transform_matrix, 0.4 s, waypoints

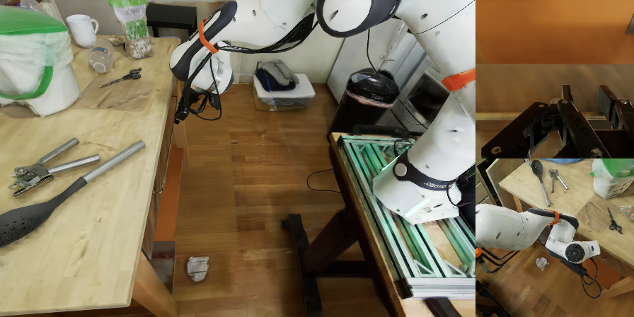R 691 -347 -130, 49 4 -87, -7 100 1, 30. Camera 499 358 457, -6 -66 -75, -100 0 7
matrix: -0.868 -0.075 0.491 0.691 -0.061 0.997 0.045 -0.347 -0.493 0.009 -0.870 -0.130; gripper: 0.030

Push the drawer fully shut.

matrix: -0.865 -0.089 0.494 0.706 -0.074 0.996 0.049 -0.346 -0.496 0.006 -0.868 -0.130; gripper: 0.029
